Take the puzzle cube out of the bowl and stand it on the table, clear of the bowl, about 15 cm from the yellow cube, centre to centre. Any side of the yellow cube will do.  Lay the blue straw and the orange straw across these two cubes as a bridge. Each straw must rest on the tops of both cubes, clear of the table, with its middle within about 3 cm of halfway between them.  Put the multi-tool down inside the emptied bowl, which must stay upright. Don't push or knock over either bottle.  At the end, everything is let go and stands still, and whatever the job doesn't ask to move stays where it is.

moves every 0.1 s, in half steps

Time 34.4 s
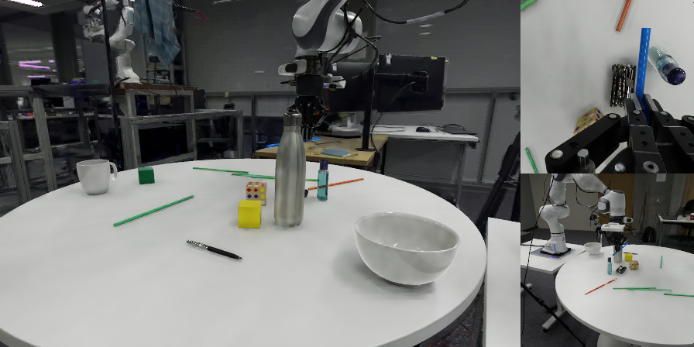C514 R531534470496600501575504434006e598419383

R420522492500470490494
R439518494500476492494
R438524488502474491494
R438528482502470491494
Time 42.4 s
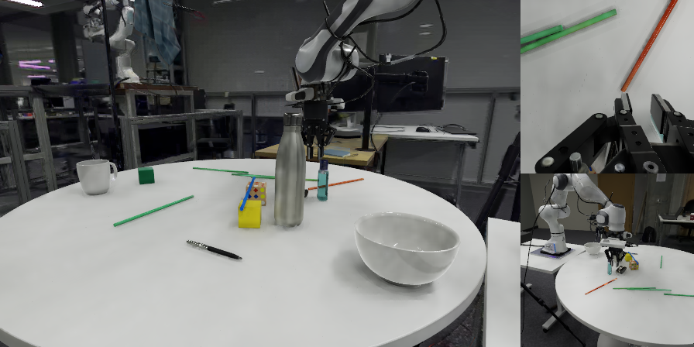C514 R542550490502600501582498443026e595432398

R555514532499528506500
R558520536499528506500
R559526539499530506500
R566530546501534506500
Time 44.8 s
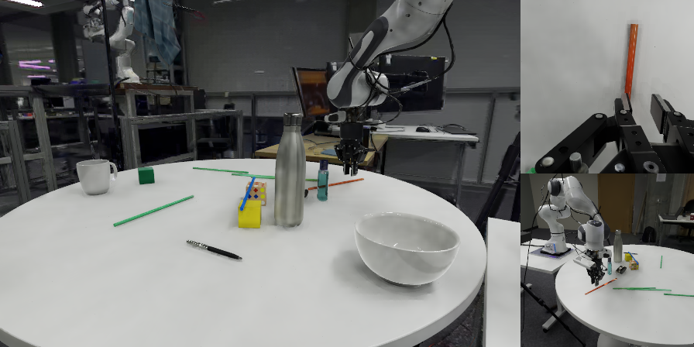C514 R574568506502600498553497415026e602442409

R497506513503508505500
R498506511503506503500
R498504509
R499502504
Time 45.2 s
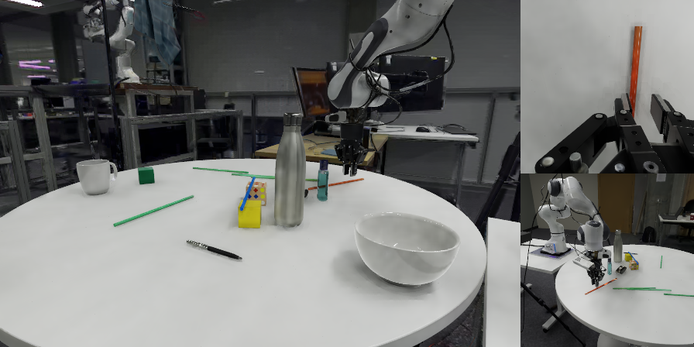C514 R574568507500600500551499414026e602442410

hold
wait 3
R500510500
R499518502
R499524502500498500500
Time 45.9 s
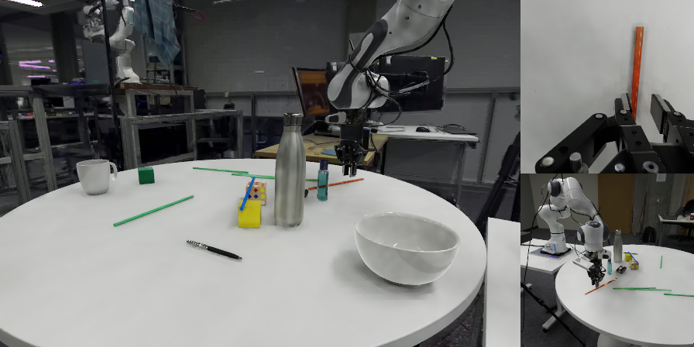C514 R574569507500600500550500414026e602443410

R499522502
R499520502
R499518502
R497516503
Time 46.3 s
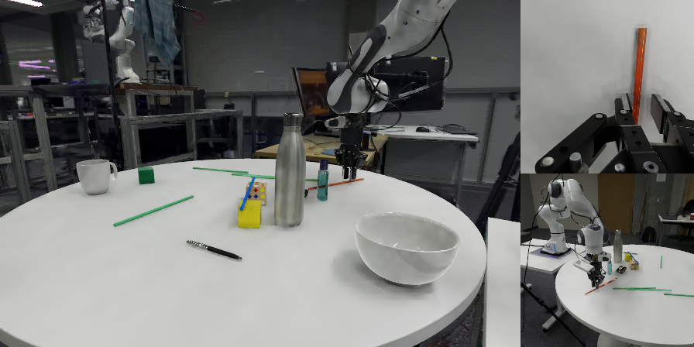C514 R574572507500600500550500414026e602445411

R497516503
R498512500
R498510500
R498506500
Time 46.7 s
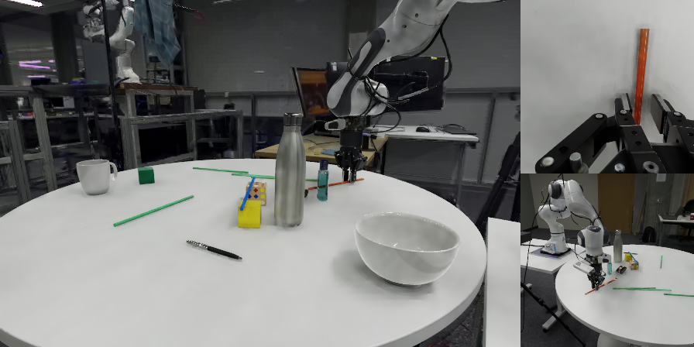C514 R574574507501600500550500414026e602446412

R496504501
hold
hold
hold
R498500499500498502474
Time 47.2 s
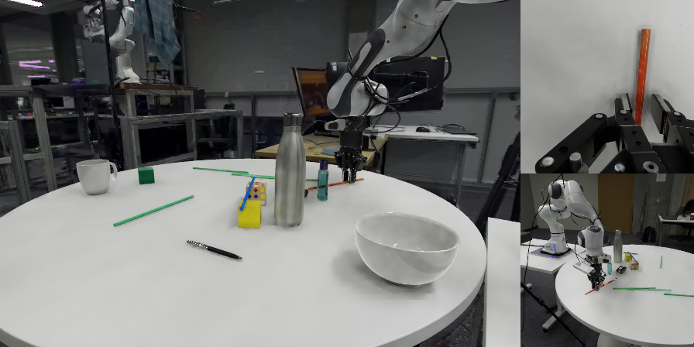C514 R574574508501600500550500414025e602446412

R498500499500498502474
R498500499500498500476
R499500496498498500486
R500500498498498500494
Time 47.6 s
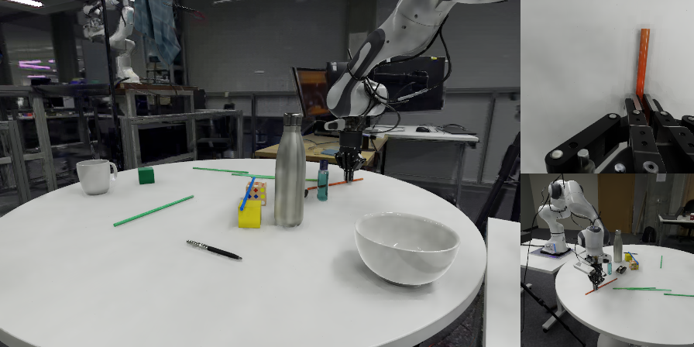C514 R574574508500600500550500414006e602446412

R500500498500498500494
R500500498500498500494
hold
hold
hold
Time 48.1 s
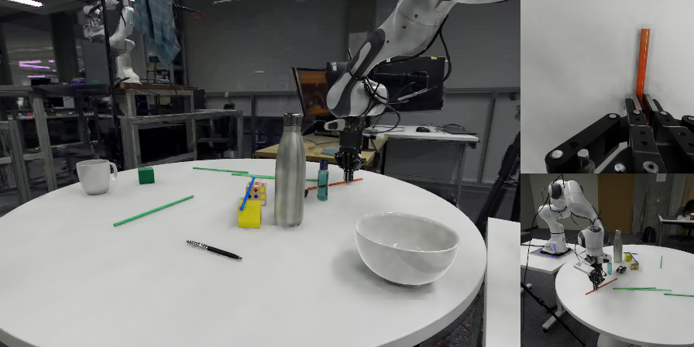C514 R573574508500600500551500414006e602446412

hold
R499476496500498500494
R497450495500494500494
R466422479500486500494
R439398459500480498494
R427402443497478497494
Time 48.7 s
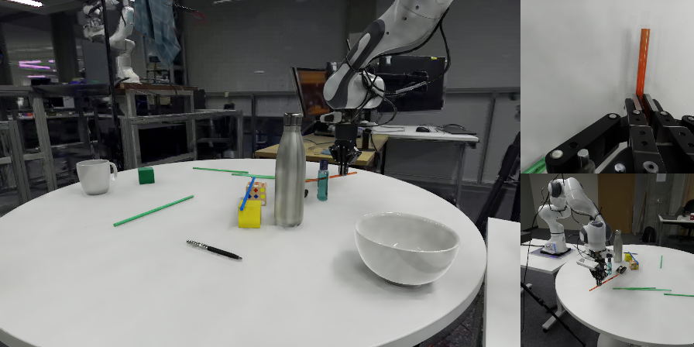C514 R567567507498600501557502418006e601443410

R427414433499480494494
R434432429499480494494
R464456443498486492494
R468464444498486492494
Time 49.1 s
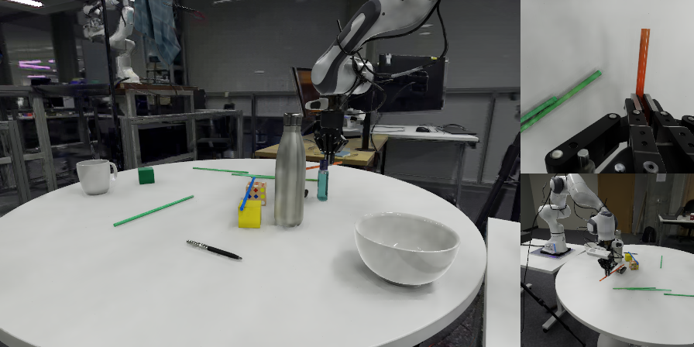C514 R554558501497600501564503423006e599437405

R466464444498486492494
R453460439500484492494
R465464449500488492494
R462464445500486492494
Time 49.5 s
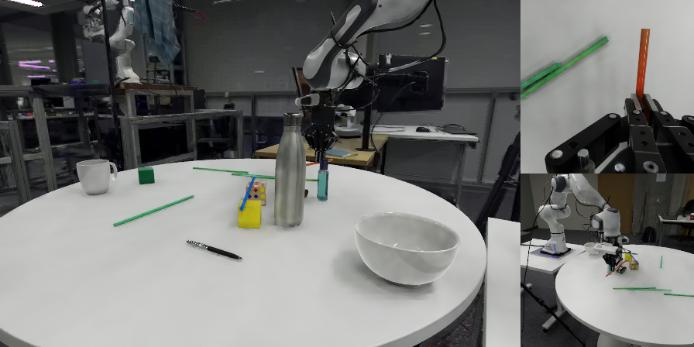C514 R545554495497600500570503429006e597435402

R460466444500486492494
R452464437500484492494
R467470448500488492494
R464470445500486492494
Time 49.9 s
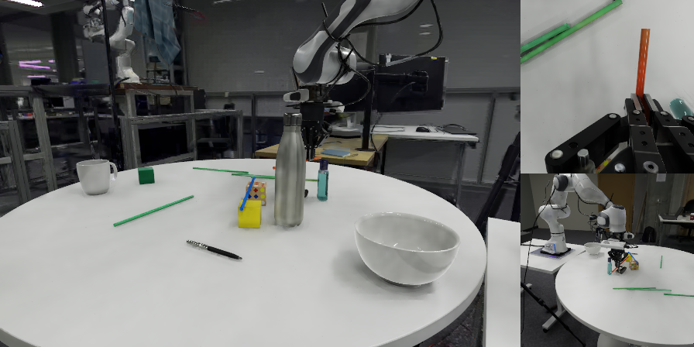C514 R535551489497600500575502434006e595433399

R462470443502486491494
R453470439502482491494
R467474448502486493494
R466474444501486494494
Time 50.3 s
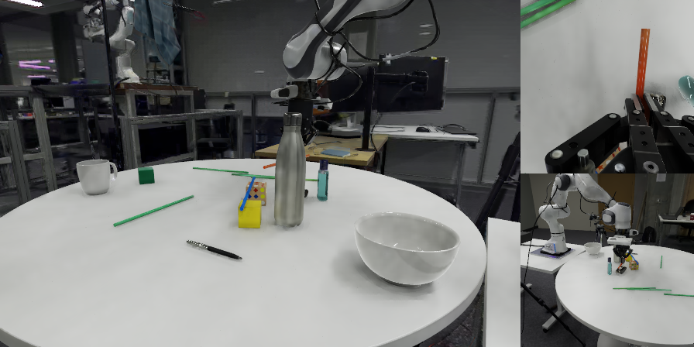C514 R526549482497600500581503441006e592432396

R464476443502484491494
R457476438502480491494
R470480450502484491494
R467482446502482491494
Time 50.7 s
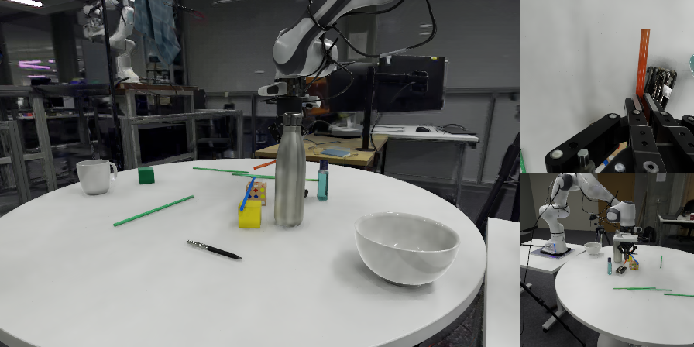C514 R517547475497600500585503448006e590432394

R466482444502480491494
R458482438502476493494
R471484449502482493494
R471488445502480493494
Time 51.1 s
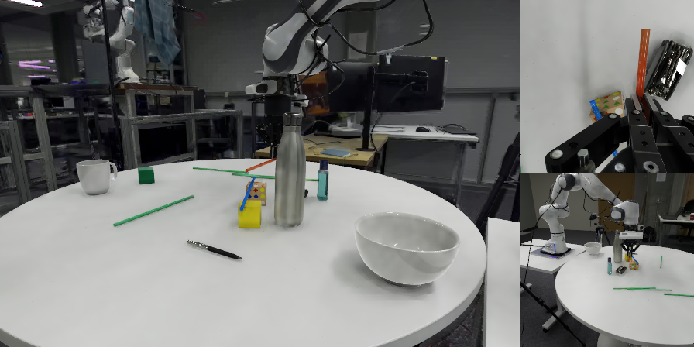C514 R508547467497600500590503457006e588431392

R470494441504476491494
R463498433504472491494
R477498446504478491494
R482512441504474493494
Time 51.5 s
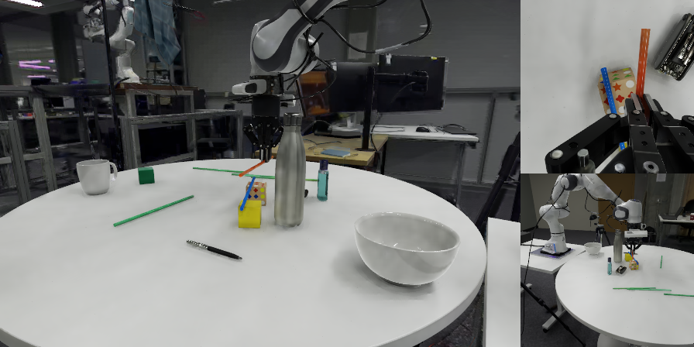C514 R500547459497600500595503469006e585431390

R488522441504470493494
R490528443504468493494
R496536458505472495494
R502540475505478497494
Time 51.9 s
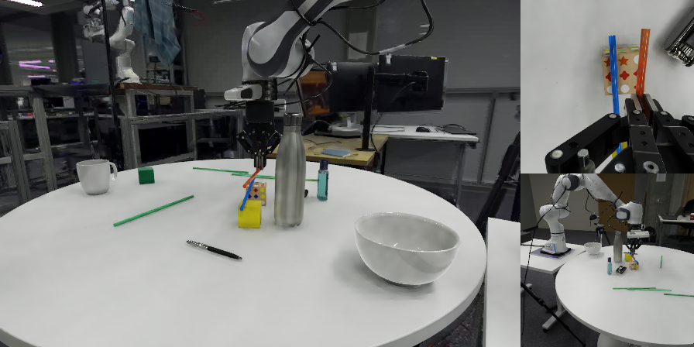C514 R497551450499600500599501483006e584432389

R507542488505484497494
R510540498505488497494
R508534498505490497494
R506528499505492497494
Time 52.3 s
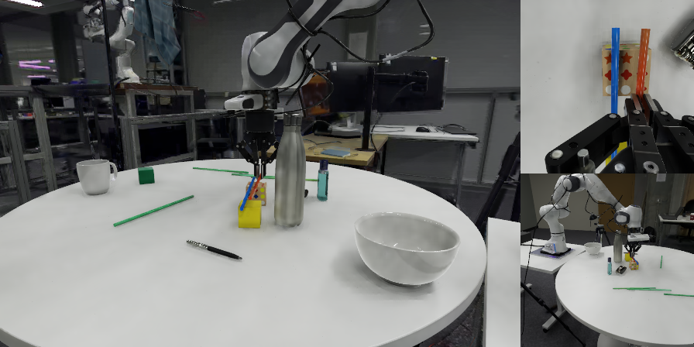C514 R497556449499600500599501489006e583433390

R506520499505494497494
R506518501505496497494
R506518501506498499494
R507516502
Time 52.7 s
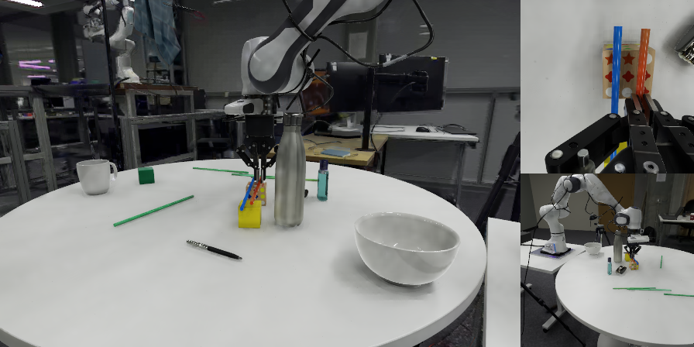C514 R497559449499600500600501491006e582434390

R507516502
R509514502
R509510502
R509508502
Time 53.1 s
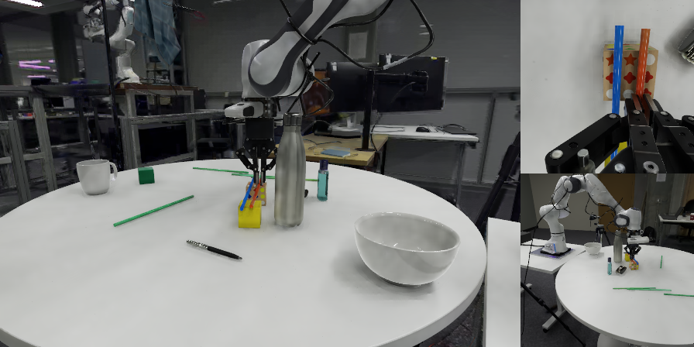C514 R497560449499600500600501491006e582435391

R509504502
R509504504505498497494
R509502504505498497494
R509502502
R509502502
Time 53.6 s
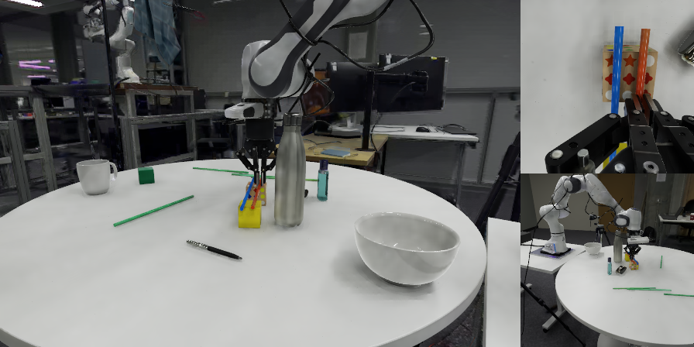C514 R498561449499600501600501492006e582435391

R506502501
R506500501
R504496501
R504496499
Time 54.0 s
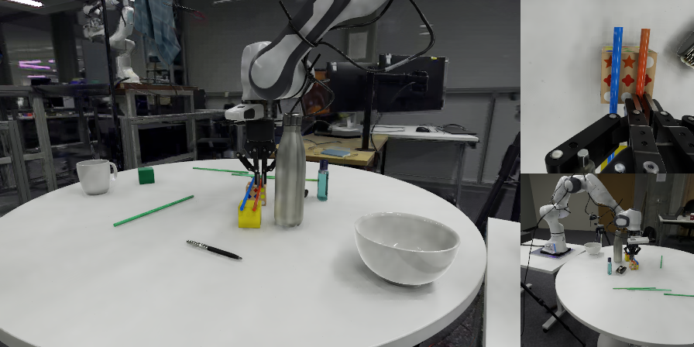C514 R498561449500600502600500493006e581435390

R504496499
R504496499
R504496499
hold
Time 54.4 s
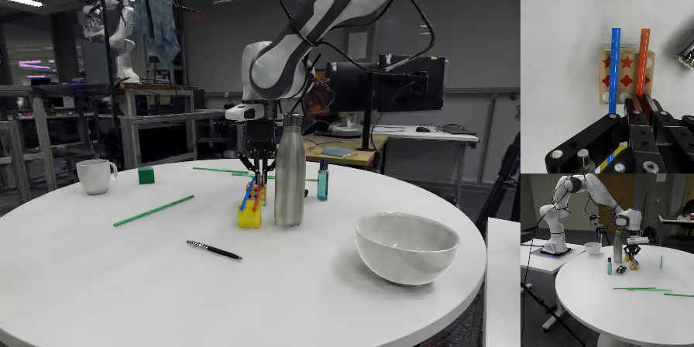C514 R498561449500600502600500492006e581435390

hold
hold
hold
hold
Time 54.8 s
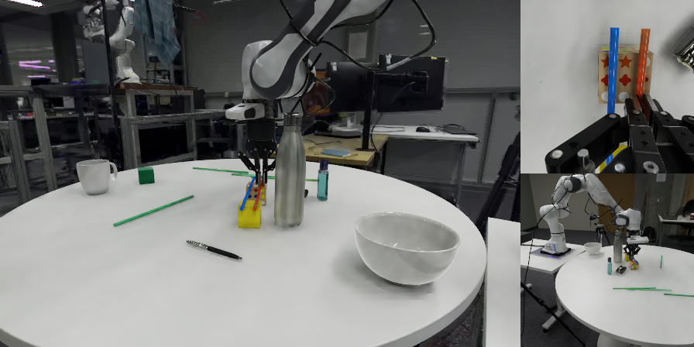C514 R499561449500600503600500492006e582434390

hold
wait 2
R498502499498500500514
R498502499498500500508
R498502499498500500508
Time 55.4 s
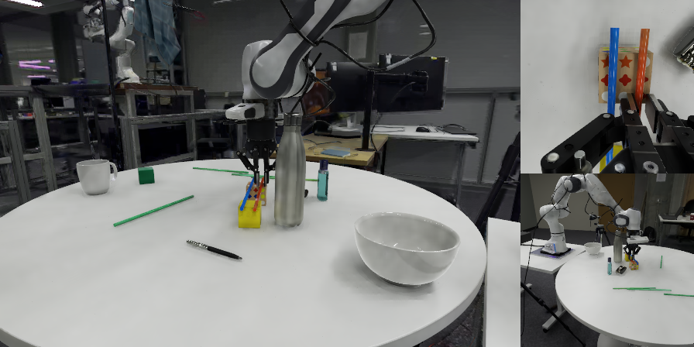C514 R498561449500600503600500492015e582434390

hold
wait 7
R500484500498502499500
R500464500498506499500
R503456503495518495500
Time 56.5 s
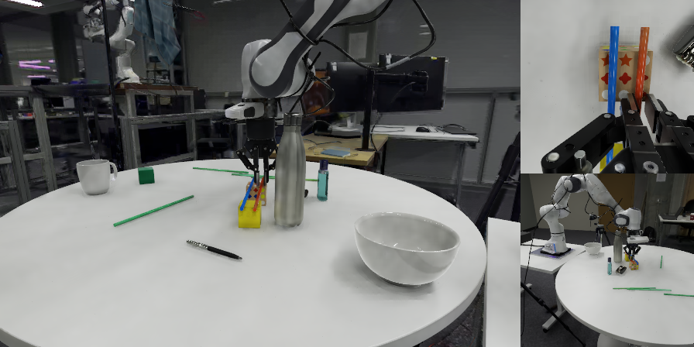C514 R498559449501600502600499491014e582434390

R503448505492532494500
R508452508490540492500
R513460513489546490500
R524470521491548488500
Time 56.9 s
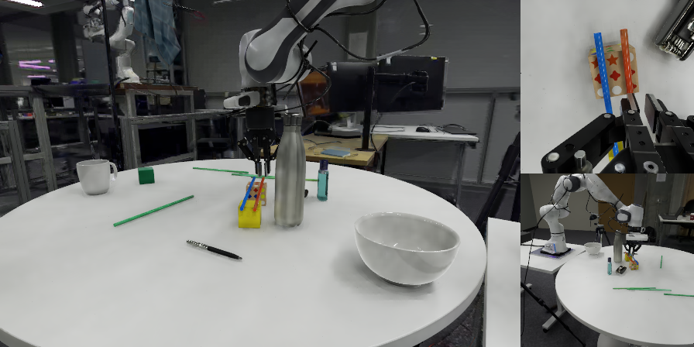C514 R500553449505600497596494472014e582433390

R531476528491548488500
R543484543491548488540
R552490553490548486540
R538496546493534489540
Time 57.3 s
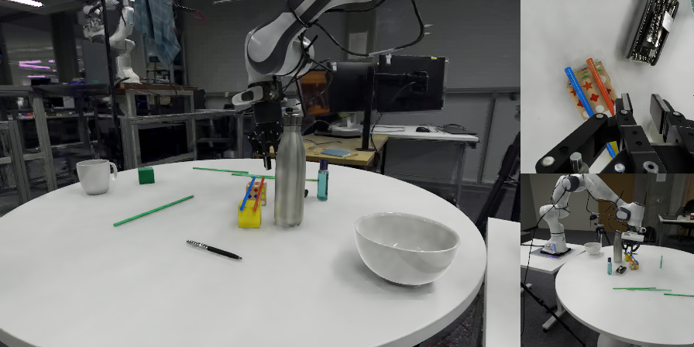C514 R508550454510599491587486452030e583434391

R534502547496530491540
R529508543496526493534
R528508539496524493525
R523508538497520495516
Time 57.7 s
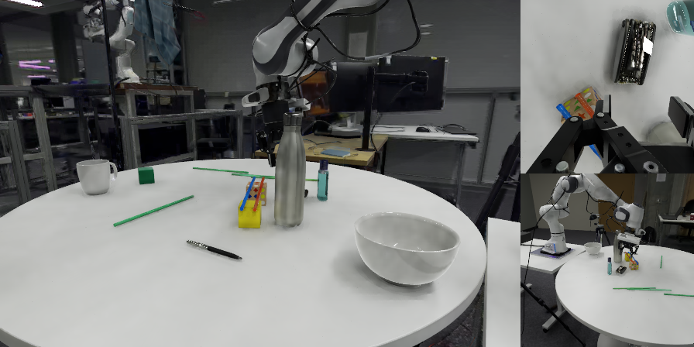C514 R513551459513598488580482443061e584435393

R519506535497518495507
R513504530499518494500
R510504524499518494500
R507504521499518494500
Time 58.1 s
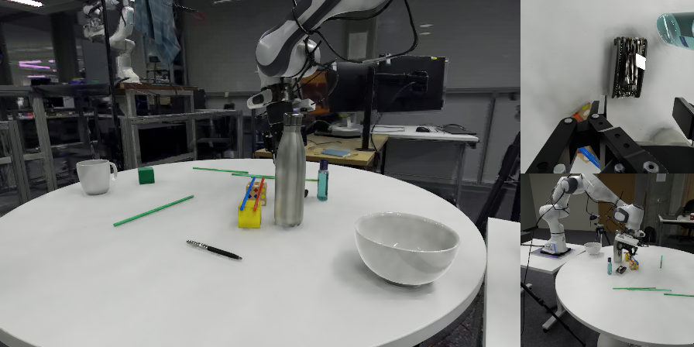C514 R518551463515598486574479436068e584437395

R505504521497518495500
R505504521497518495500
R506504523499518494500
R503504520499512496500
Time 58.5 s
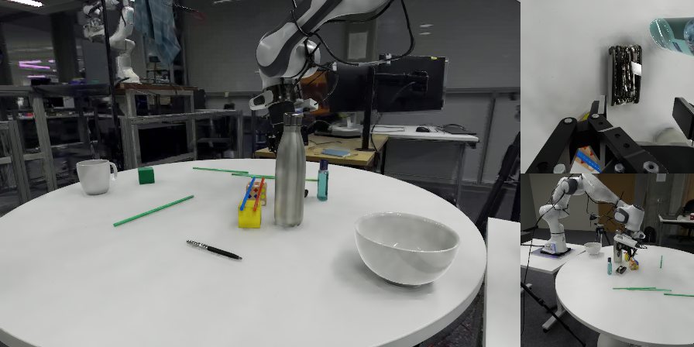C514 R520552465516597483569477431068e584439396

R497504515500508498500
R494502510
R494502508
R494502508
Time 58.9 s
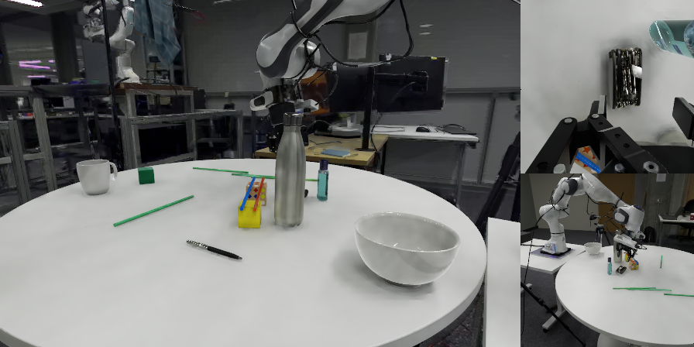C514 R520552466516597483568477430068e584439397

R494502508
R496502507
R497502505
hold
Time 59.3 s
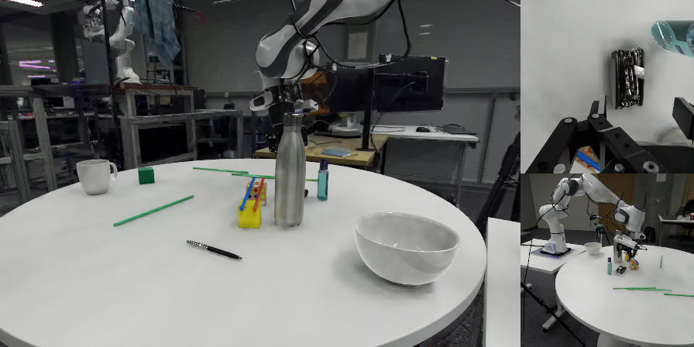C514 R520552467516597482567476429068e583440397

hold
hold
hold
hold
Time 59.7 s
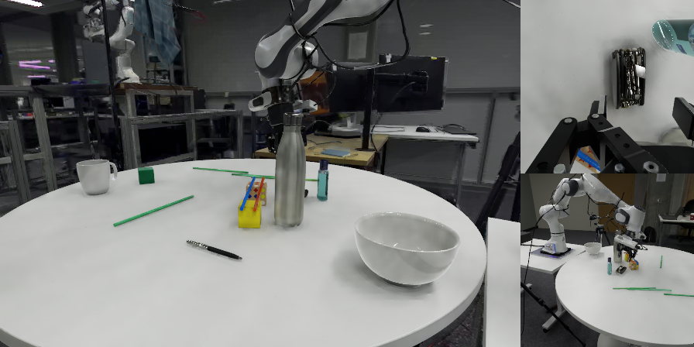C514 R519552467516597483567476429068e583441397

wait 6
R500528498500494500500
R500554498500490500500
R500558498500488500500
R502568500500488500500
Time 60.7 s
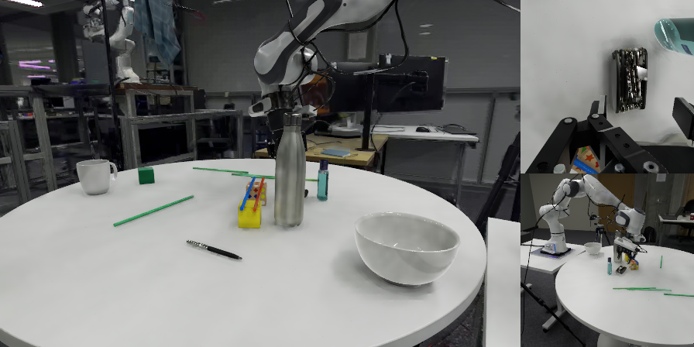C514 R519557465517597481567475431068e582443398

R502566501502490501500
R505558503504490501500
R505550505505490503500
R507542502504490501500
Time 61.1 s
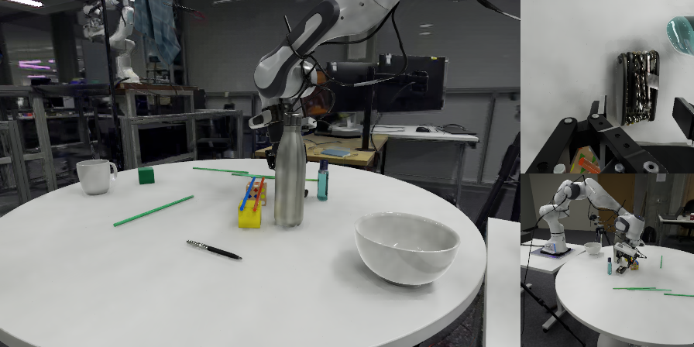C514 R520564465517597481568474431068e581446399

R509536502504492501500
R507528504504492501500
R509524502504492501500
R511522502504492501500
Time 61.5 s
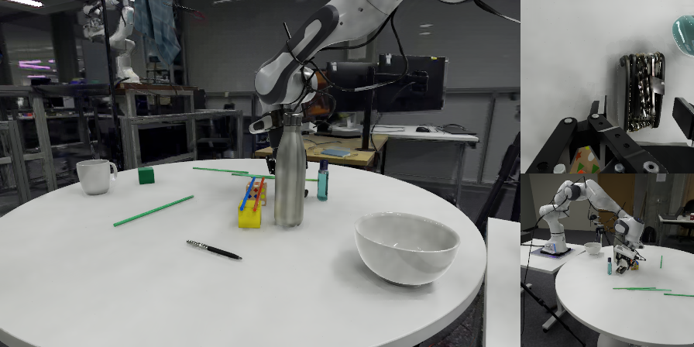C514 R520568464517597481568474432068e580447400

R512524499506492501500
R512524499506492501500
R513520501506492501500
R511514504504492501500
